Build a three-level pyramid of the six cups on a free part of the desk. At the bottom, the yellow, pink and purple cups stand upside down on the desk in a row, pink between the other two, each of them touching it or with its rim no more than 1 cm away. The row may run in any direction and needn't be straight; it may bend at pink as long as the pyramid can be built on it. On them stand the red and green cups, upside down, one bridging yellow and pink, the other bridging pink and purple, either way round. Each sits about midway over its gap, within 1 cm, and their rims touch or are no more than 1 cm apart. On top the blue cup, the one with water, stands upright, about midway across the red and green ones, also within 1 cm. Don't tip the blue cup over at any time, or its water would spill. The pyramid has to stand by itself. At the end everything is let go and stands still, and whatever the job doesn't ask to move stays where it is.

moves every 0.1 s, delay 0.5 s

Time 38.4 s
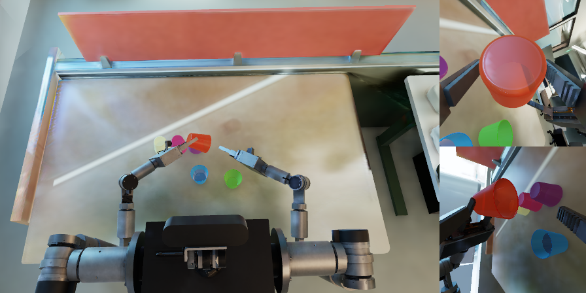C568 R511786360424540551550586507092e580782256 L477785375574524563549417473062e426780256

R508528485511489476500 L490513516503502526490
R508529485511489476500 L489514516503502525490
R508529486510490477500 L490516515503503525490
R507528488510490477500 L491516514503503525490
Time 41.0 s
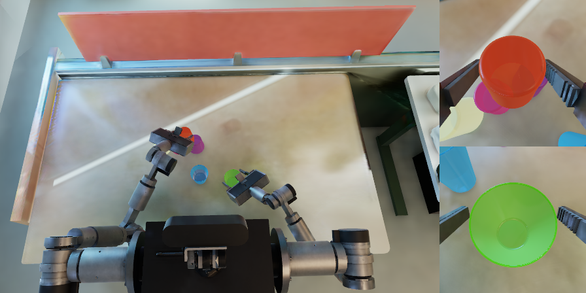C568 R519825345459575553578499562087e598783255 L466806391527575561591500459064e425775281

R500491500 L500494500
R500483500 L500488500
R499468502499501503490 L501479498500500496500
R497456503497502507490 L501472497500499492500
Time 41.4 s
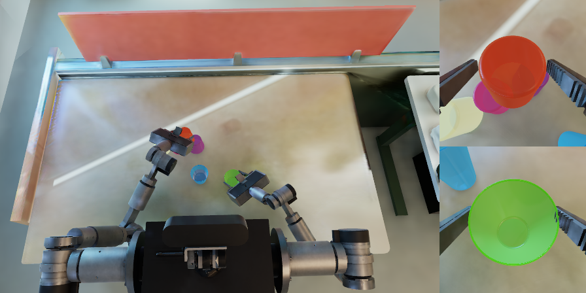C568 R519825345459575552578499562079e598783255 L466806391527575561591500459073e425775281

R494451507495505514490 L503469493499499485500
R493451510493508520490 L504468490499499478500
R491451513492509522490 L504468487499499475508
R490451514492508523490 L505469485499499475508
R489453514492508524490 L505471485498499475500
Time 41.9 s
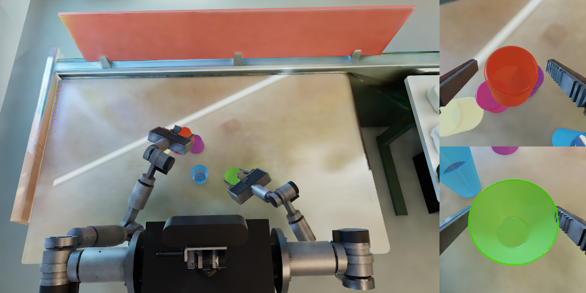C568 R519815345457575551579503562079e596783257 L466800390530574561591496460073e425774282

R489457514491509524490 L504473485498498474500
R489464514491509523490 L504477485499498474500
R489469514492508523490 L504481484499499474500
R490476513492508523490 L504486484498499474500
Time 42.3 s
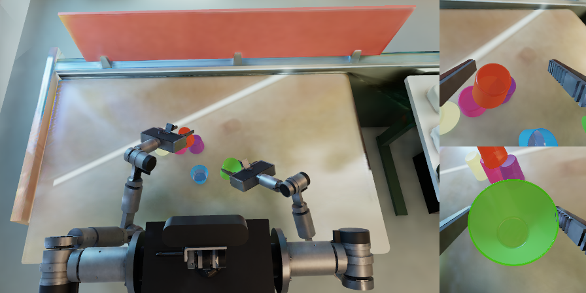C568 R516795350443566549580532550079e591783263 L468785386551561561586467461079e425776278

R490482513491509524490 L504489485498498474500
R490489514491509524490 L504493484498498474500
R490494514491508524490 L504496484498499474500
R490497513491508524490 L507499485498499474500
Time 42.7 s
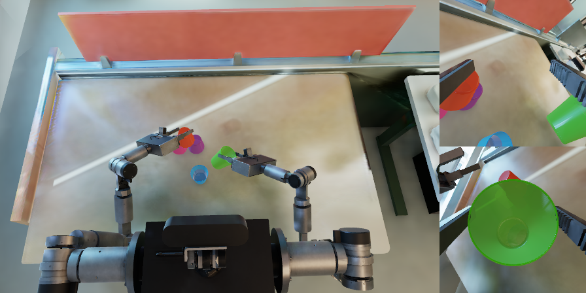C568 R511777356429550550569564534079e583782265 L470774380569538562568437463081e425778269

R490499513491509523490 L510500486498498474500
R491499512491509522490 L511499489498498477500
R492499511491508522490 L511499492499499480500
R495499507494505516490 L508500495499499489500
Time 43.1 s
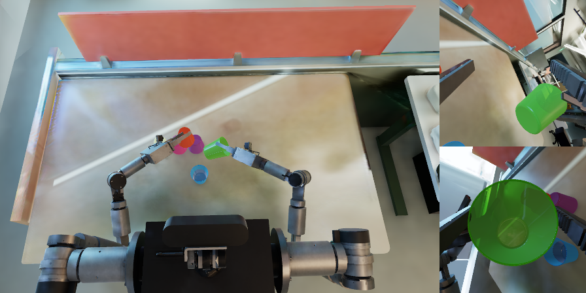C568 R507771362422531554545588515079e574781259 L472769373577509563540415464081e426780257

R497499504496504510490 L504500498499500495500
R498499502498502505490e490496496
hold
hold
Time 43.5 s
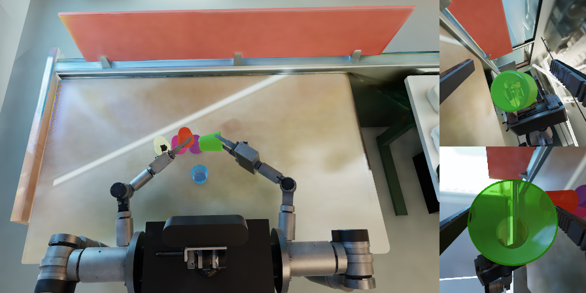C568 R503770367422513561514599498079e565778252 L477769368574483565509407465081e429779248

hold
hold
L507501501
L514501502
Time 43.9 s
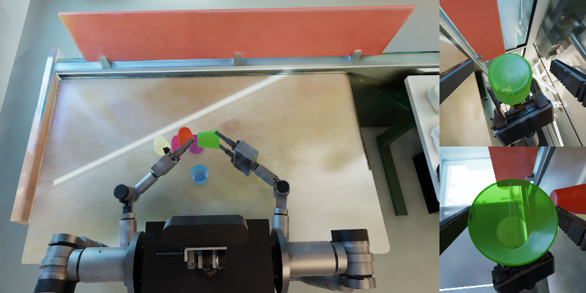C568 R501770369424506564501600492079e560776250 L479769367572478565501406466081e431778246

L520500503
L524500503
L518500502
L511500500e497501501
L505500500500501501472e494503500
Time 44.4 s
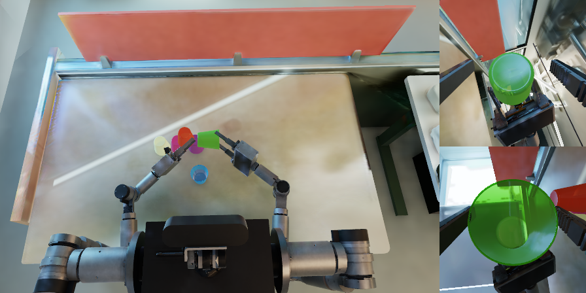C568 R501770369424506564501600492079e559776250 L480770367572478565502406466081e432778247

L501501500500501501472
L500501500500500500482
L500500500500500500491
L500500500500500500491
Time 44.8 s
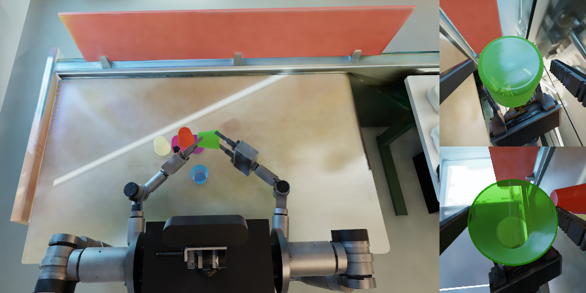C568 R501770369424506564501600492079e559776250 L488769369572477565501406466081e436777248

L500500500500500500491
R501500500500500500514 L499500500
R502500500500500500514 L497500500
R508500500501500499509 L486500500
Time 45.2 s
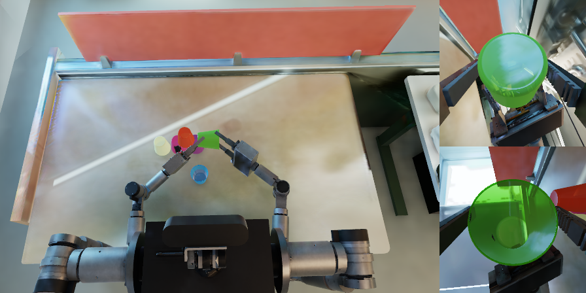C568 R501770369423506564501600492079e559776250 L489770369573478565502406466063e435777248

R514500499 L476500501
R510500497503497493500 L472500503500500508490
R504501495506494487500 L471500505500500514490
R496501493509491481500 L472501509500499521490
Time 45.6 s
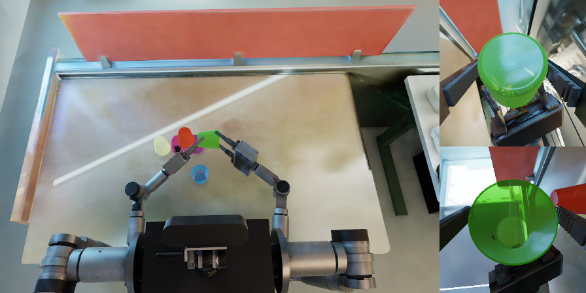C568 R501770369423506564501600492087e560776250 L489770369573478565502406466063e434777248

R489501490511489477500 L474502512500499525490
R486503489512488476500 L477502514501499527490
R485506489512488476500 L480502514500500527490
R485512489512489476500 L481500515500500526490
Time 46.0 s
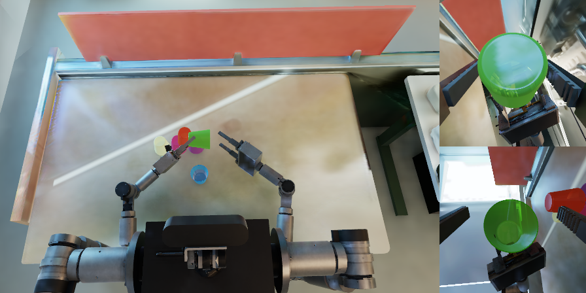C568 R505771368422509562508600496092e564778251 L479770369574484565509406467063e429779249

R484516489512489476500 L480500515500499526490
R484523489512488475500 L480500515500499526490
R485527489512488475500 L480500515500500526490
R485534489512489476500 L479499515501500526490
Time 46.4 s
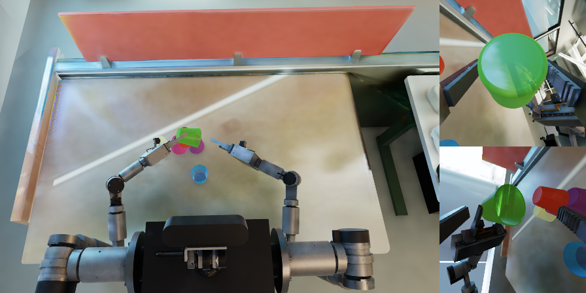C568 R500771364418526551538591516092e571780260 L468771374575512566542415469063e421781256

R485538490512489476500 L479499515501499526490
R485541489511488476500 L479500515500499526490
R485541489511488476500 L479500515500499526490
R486541490512489477500 L481507514500499526490
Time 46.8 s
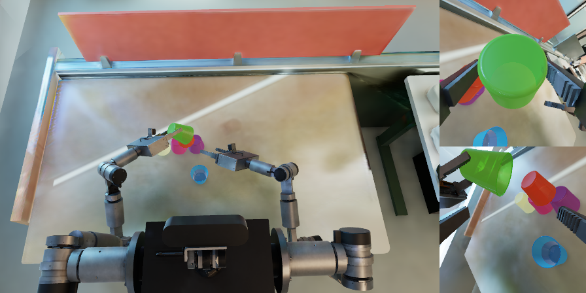C568 R493779358422545544562567541092e575781268 L460772379564541565571436470063e418779271

R487540491512489477500 L483514512500500525490
R491533494508492483500 L487527508500500519490
R494524497505495489500 L491537505500499512490
R498515499503497494500 L496548501499500506490
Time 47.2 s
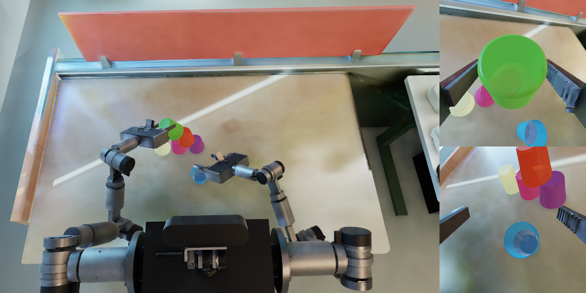C568 R487796353435564541571533562092e575780272 L451772385543563565590468471062e414775286

R499506499 L498553500
L499546499
L499536498
L500521499e492504491
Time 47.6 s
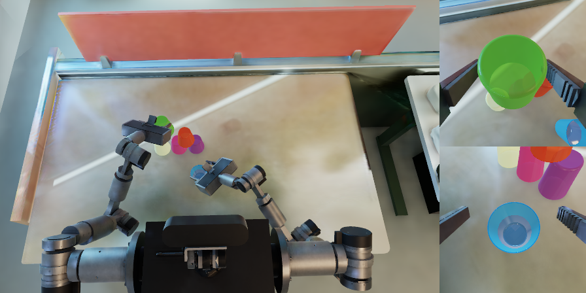C568 R483812350448574543567503574092e573780274 L445780389521574564596497472062e411772292

L500510500e493502497
L500503500
hold
hold
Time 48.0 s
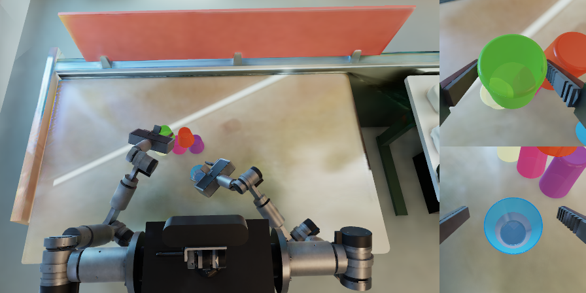C568 R482814349450575544565500576092e573780274 L445800389519575563596500472062e408777283

hold
R499507502 L501502500
R498514503 L502504501501500499490
R497519502 L503505501
